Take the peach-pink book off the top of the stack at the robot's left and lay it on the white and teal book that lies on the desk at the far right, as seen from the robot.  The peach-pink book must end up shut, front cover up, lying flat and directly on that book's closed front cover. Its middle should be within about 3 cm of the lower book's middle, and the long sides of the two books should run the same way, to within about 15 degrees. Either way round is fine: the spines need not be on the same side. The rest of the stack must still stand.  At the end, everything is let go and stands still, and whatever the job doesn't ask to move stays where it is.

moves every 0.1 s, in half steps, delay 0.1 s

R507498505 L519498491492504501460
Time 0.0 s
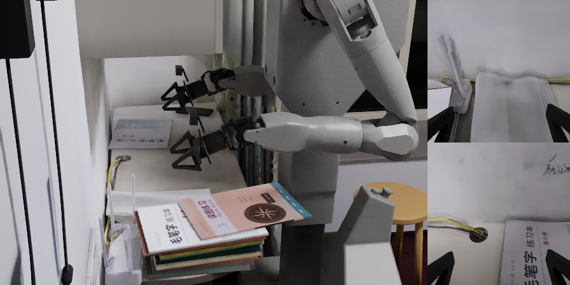C524 R456688758408536487487502599089e615677774 L472684639407534490489501599089e631676662

R513492508 L541502479482508501460
R520490513500502500500 L565506471471510502470
R524490513500504498500 L574512462467510502491
R519492511e518490519 L562512472476510501500
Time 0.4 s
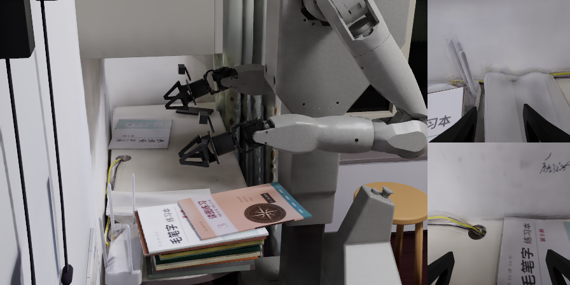C524 R459687760408536487487502599089e617675775 L480683636405530490493513599045e639672657

R519492511e517488525 L560508474476510501500
R520490515 L565504471471512502500
R519490511 L558504476473510502500
R520492513502504500500 L562512474474510500500
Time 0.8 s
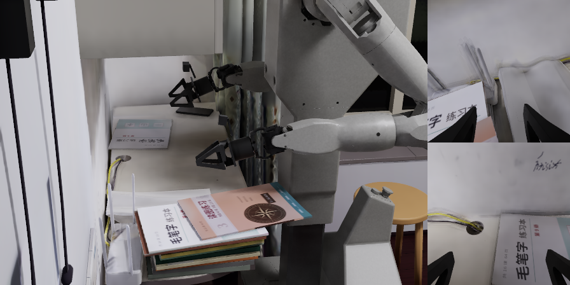C524 R463686763408537489488502599089e621673778 L491683630404525491499530595045e651663649

R521488511 L564506473473512502500
R519488511 L560506474476510501500e549452493
R520490513500502498500 L562510472474510498500e548452503
R520490513 L564504473473510502500
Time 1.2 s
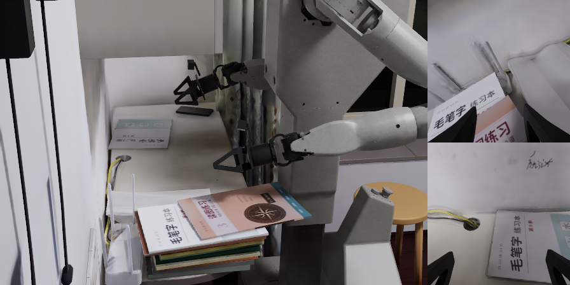C524 R467685765408538490490501599089e625671779 L502683625403521493504547588045e662652644

R519490511 L560508478478508501500
R521492511502502500500 L564512473476508501500e539458524
R523490511500504500500 L565506471471512502500e525482584
R518490513 L561508468478506501500
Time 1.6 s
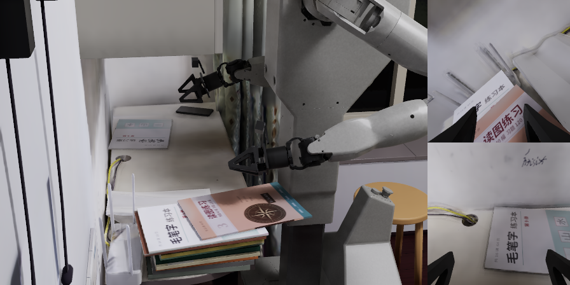C524 R471684767408539491490501600089e629668780 L513681621401516498509562578045e669645648

R518490513e518486513 L567514471478506501500e500508633
R520490513500502500500e520484515 L573512470473508502500e491508626
R518490513 L565510469475506503500e491506598
R518490513502502498500 L571510467473508502500e491500580
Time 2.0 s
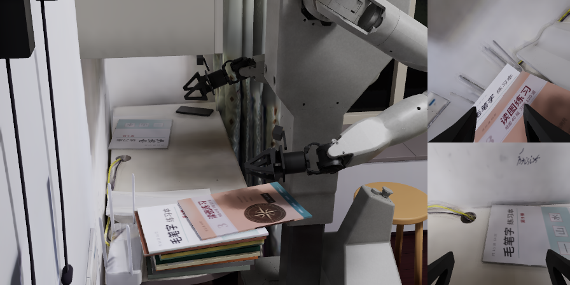C524 R475683770408539492492501600089e633665781 L524681616401514501511574566045e670645666

R521488511 L573512468471508502500
R519488511 L556510473477506503500
R522492515500504500500 L558514478478508501500
R522490513 L566514475471510502500
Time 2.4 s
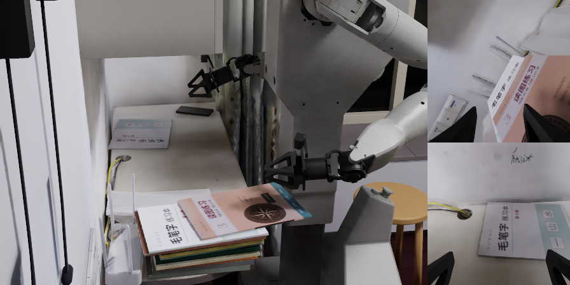C524 R479681773409540493493501600089e637662782 L535681611401511505512586550045e669645677

R517490510 L554514475480506501500
R519492511500502498500 L555526483479502503500
R522488513 L562526486473504508500
R519488511 L553524481479500505500e500494514
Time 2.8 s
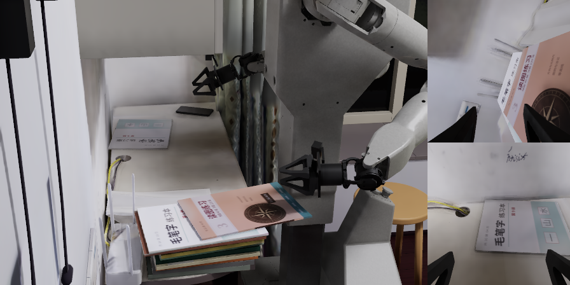C524 R482680776409540494494501600089e641659782 L546682608401507508509594532045e668644681

R519494509502502498500 L552538491482502500500
R517492510 L548528490477502505500
R517488510 L547530492479502505500
R511494508500502500500e512490484 L535526493492502501500
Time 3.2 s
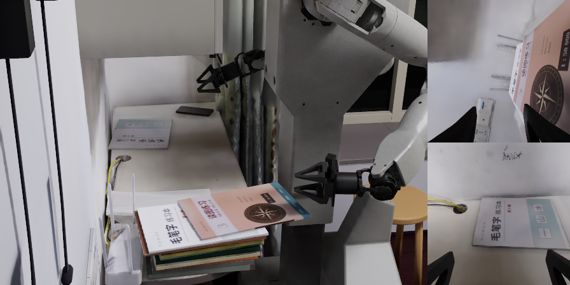C524 R487679779409542496495499600089e645655782 L556687606400503508504599514045e668644684

R508496501e509496481 L527520496492502499500
R504494503 L525518495490502501500
R504492503 L525518493490500501500
R504494503 L523522493492500501500
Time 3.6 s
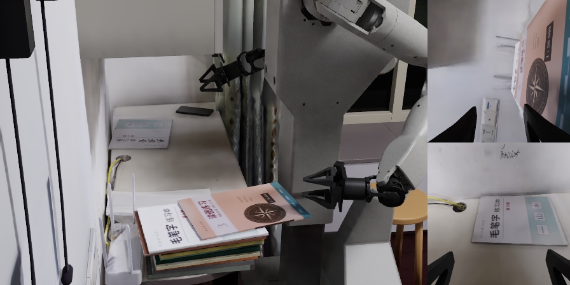C524 R488678779409542496496500600089e647654780 L560690606400501509502600508045e668644684

R502496500 L521516493492500501500
R502496502 L519516493492498499500
R502494502 L517514492492498501500
R502494500 L517514492494500501500
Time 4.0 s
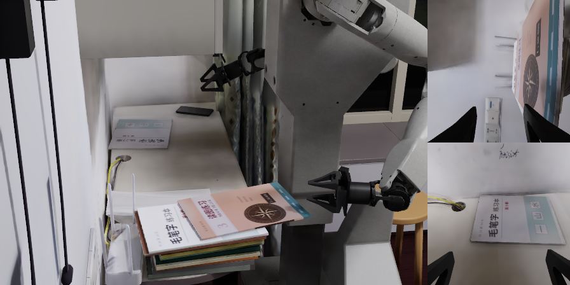C524 R489678780409542496496500600089e647653780 L562691606400500509500600503045e668644684

R500494500 L515516494
R498494500 L509510493
R498494500 L505506495
R498496498 L505504495
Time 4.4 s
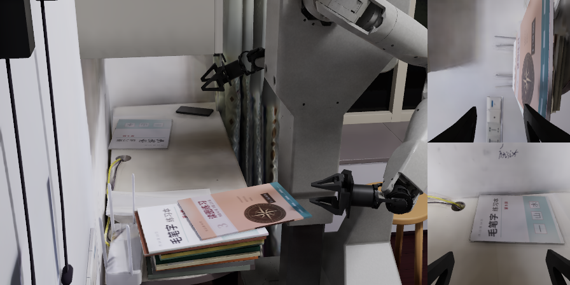C524 R489678780409542496496500600089e648652780 L564692605400499509499600501045e668644684

R498496498 L505504495
R498496498 L505506495
L503504496
L503504496
L500500498
hold
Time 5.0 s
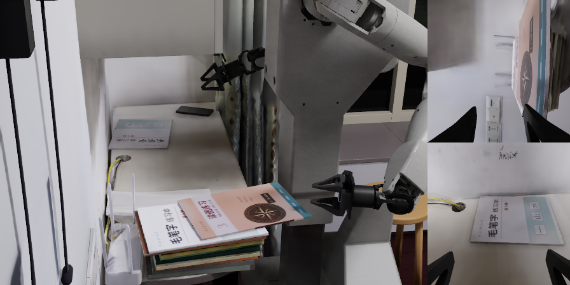C524 R489678780409542496496500600089e648652780 L565693605400500509500600501045e667644684

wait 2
L500526498498498500500
L502554498
L488562500500496500500e508504455
L473550502e513500449
L474530498
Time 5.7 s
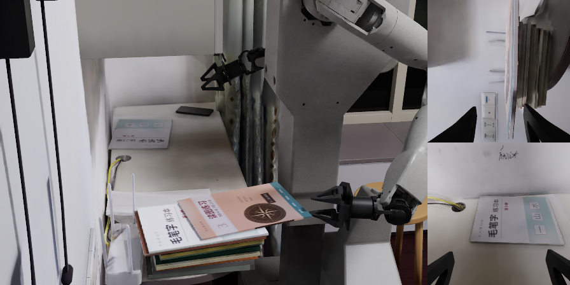C524 R489678780409542496496500600089e648652780 L563703605400500506500600501045e667645680

L489514490
L484508500e505498478
L479504505e507494479
L481502505
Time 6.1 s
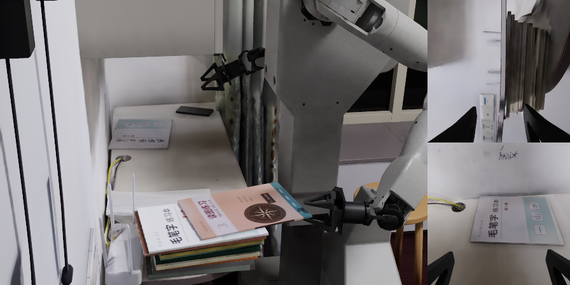C524 R489678780409542496496500600089e648652780 L559705605400499506499600500045e668646675

L486498496
L484498498
L482496501
L482496501e502500488
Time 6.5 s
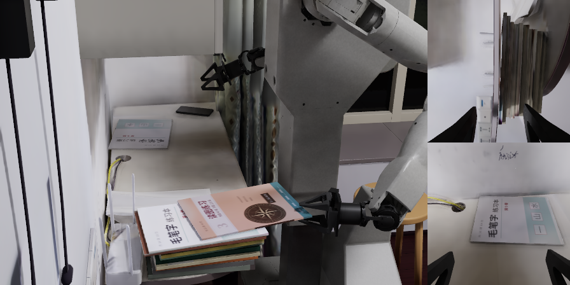C524 R489678780409542496496500600089e648652780 L556706605400500506500600500045e668647672

L484496502e504498488
L492498501
L498498500
hold
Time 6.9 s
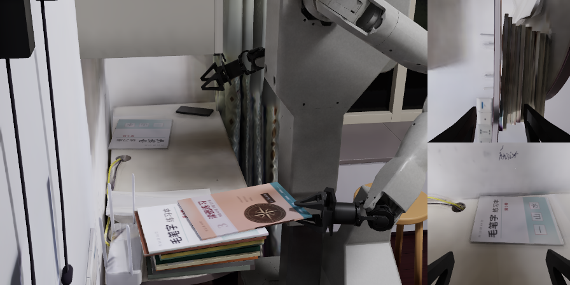C524 R489678780409542496496500600089e648652780 L554706605400500507500600500045e668647671

hold
L500498502500500500460
L500498502500500500460
L500498500500500500469
L500498500500500500489
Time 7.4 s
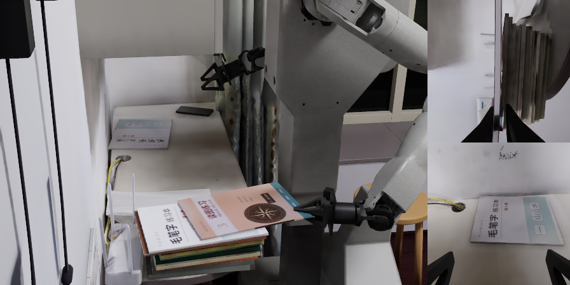C524 R489678780409542496496500600089e648652780 L554706605400500507500600500009e668647671

L500500502502500500495
L500500500502500500495
L500498500500500500495
L502484500
L504468501
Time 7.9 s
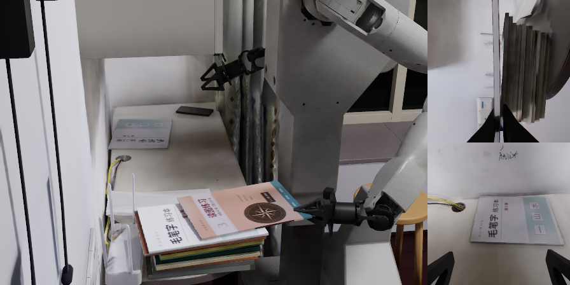C524 R489678780409542496496500600089e648652780 L554706605400500506500600500006e668647671

L508440499
L510416499
L506438503501498506495
L501474508503498506495
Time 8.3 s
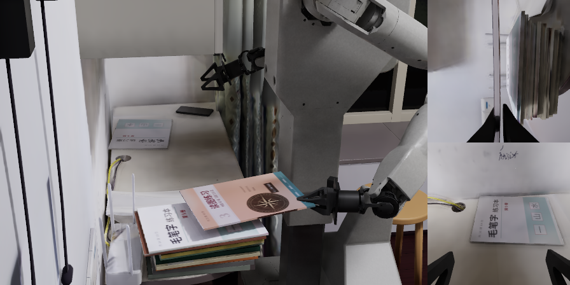C524 R489678780409542496496500600089e648652780 L556694604400502506502600499006e669644676

L497496508
L498496500
L498492498
L498490498
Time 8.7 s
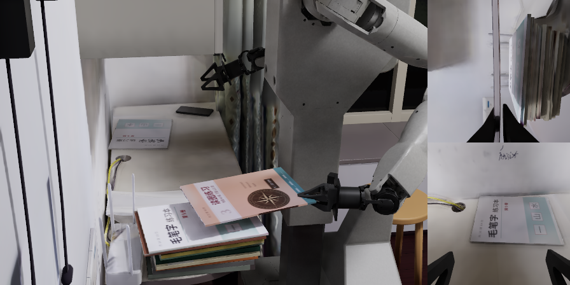C524 R489678780409542496496500600089e648652780 L556695605400502506502600500006e669644678

L498492498
L498496500
hold
hold
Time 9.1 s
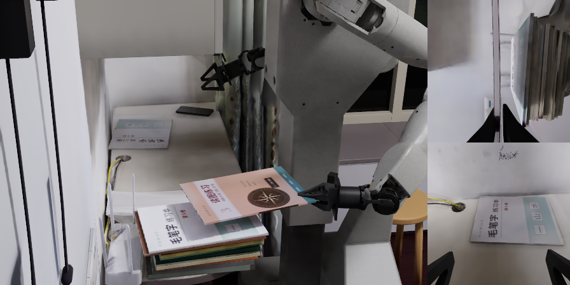C524 R489678780409542496496500600089e648652780 L556694605400501506501600500006e669644678

hold
hold
R503504496508500503460 L490498513500508500495
R503508492514498504460 L480496526500518500495
R506514485522494505471 L464494541498532500495
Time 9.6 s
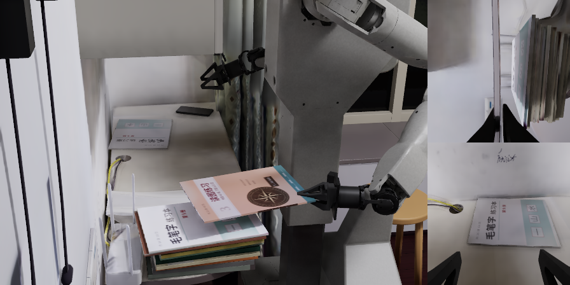C524 R489677779408539498496495600054e648652781 L554694607401500511500600501006e669644675

R508520485527492506492 L453490550496540499495
R510520483527490508500 L446488553496542499495
R510520483527490508500e509488509 L442486553498540502495
R508516489518494504500e507494495 L463492531498524502495e508488412
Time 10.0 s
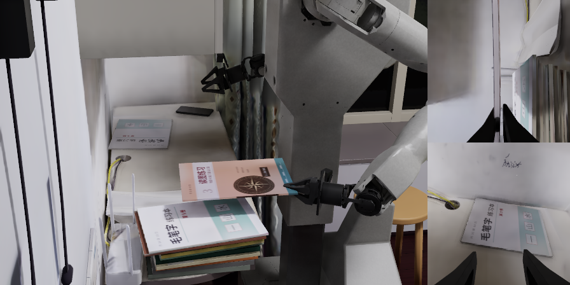C524 R490679777406534500491477597045e649650784 L546693617406501534501600500006e670645664

R506516489514496502500 L463494531498524502495e508484400
R506514487520494505500 L460496539496530497495
R506514489518494504500 L463498533496526497495
R508516489516494504500 L454494538498524502495e483496405
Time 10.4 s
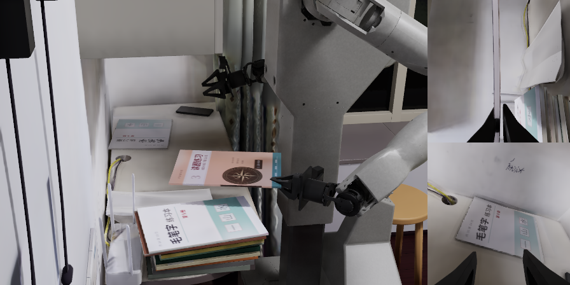C524 R491681774405531501489465593045e650649785 L539692624414501551501600500006e669644648

R508514489520494505500e504496499 L449496547498528502495e475492386
R508516487518494504500e505496497 L450502552496532499495e469490373
R507516491516494504500 L443500551494532499495e457498375
R506516487518494504500 L436496552496528501495e445504383
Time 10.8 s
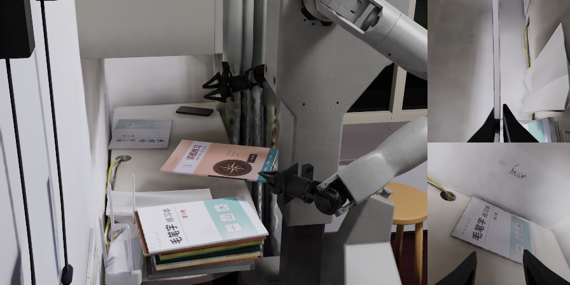C524 R492683772403526501488452587045e650648786 L530692634424500565500600500006e664645630

R506514487520494505500 L437500558496528501495e438510394
R505510491512496502500 L459500535498518502495
R505510493512496502500 L458498528498516502495
R505510491516496504500 L455502536498516500495e442502423
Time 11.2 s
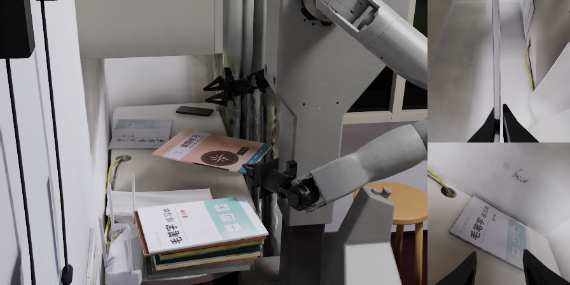C524 R492685771403523501487442580045e650648788 L521691642434500575499600499006e654646613

R506516487518494504500 L448506555498522500495e422500404
R505512493512496502500 L461498533496516501495e435484404
R503510492512496504500 L450500527494516503495e425496417
R503510490516494504500 L446502539496518501495
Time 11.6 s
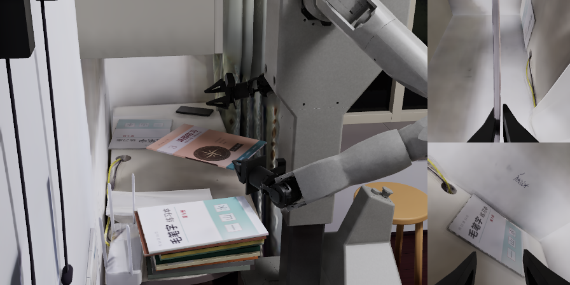C524 R493686769402520500487435574045e650648790 L515692651442499581500600500006e645648604

R506516487518492504500 L443506549496520501495
R503512492512496502500 L458496528499512504495e432504452
R503510492512496504500 L457496530497512504495e425496443
R504510488516494504500 L455504536496516501495e413500446
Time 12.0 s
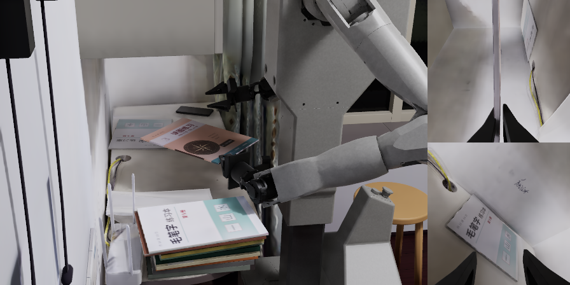C524 R494688767401517499487426566045e649648792 L506693661452498588499600502006e630652596

R504514486520494505500 L439506546494520501495e402520466
R501510492512496504500 L447496531497512504495e421514475
R501510492512496504500 L446494541499514504495e416518480
R503510490516496504500e488502529 L445502545496518501495
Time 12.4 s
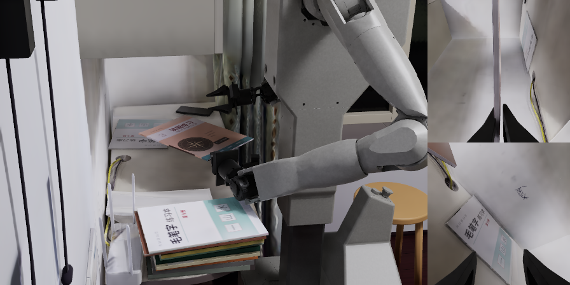C524 R495690765401514497487420558045e648648794 L500694668460499592499600500006e618653590

R504512486520494505500e485502534 L435500548495518503495e405532501
R501510494514496504500 L447496533499512504495e420514491
R499508496512496504500 L448494543499514504495e416514494
R501510492516496504500 L443498547497516504495
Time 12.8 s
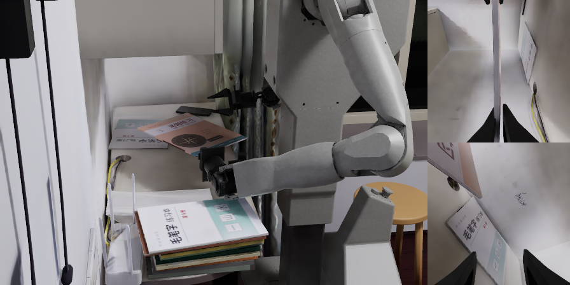C524 R495691763401511495488414549045e647648799 L493695677470500595500600500006e604656589

R503512490520496505500 L432498551497516504495e401526515
R503510492512496502500e483502532 L444494539501510504495e419510503
R501510492512496504500e481502538 L451494546502512502495e417508503
R499508492517494506500 L443498547497514504495
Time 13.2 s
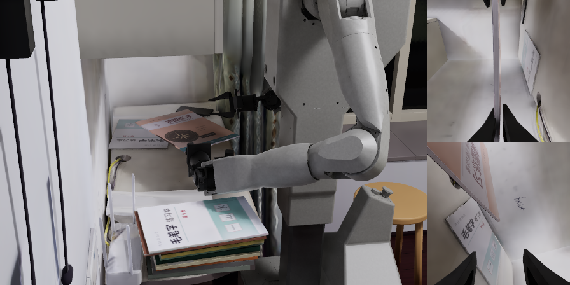C524 R496693761401509493489409540045e645648802 L485696686481500598500600500006e588660591

R499512492522494505500 L434498553497516504495
R501510492512498502500 L450490542501510504495e422504511
R503510492512498504500e482502530 L459490547504510503495e419494505
R503510492515496506500e477502537 L456498544498514502495
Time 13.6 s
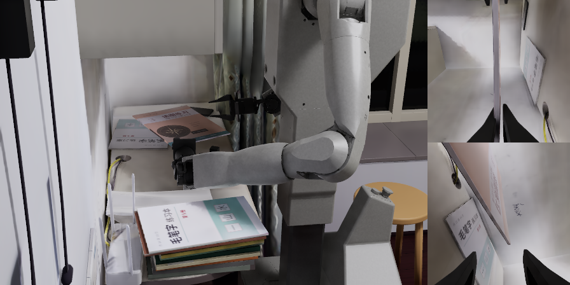C524 R497694760401507492491405530045e643649806 L477696695490499599499600500006e575662594

R502512488520492505500 L433504543495514503495
R498508498514496504500 L444490537499508506495e421494517
R499506496514496504500 L460484555504512503495e417488517
R503510490518496504500e475502533 L460496555500516502495
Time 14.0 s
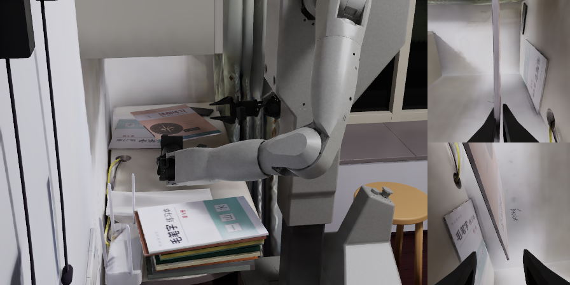C524 R497696758401504489494402519045e639649812 L471696705501500600499600500006e558662599

R504512488520494505500e470502540 L437502550497514504495
R499508494514496504500 L450486542501508504495e424486526
R499508496517496506500 L465482546504510503495e427478520
R504512486523494509500e469504532 L464494541500510502495
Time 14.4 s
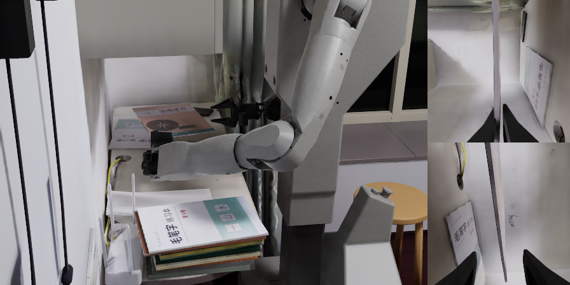C524 R498697756401502486496400509045e635650816 L463697712508501600499600499006e546660603

R478514485516494504500e451518534 L463502521497504504495
R451506491508496501500 L478494513e460476500
R437494499 L499490510e468468485
R458492496 L496500499
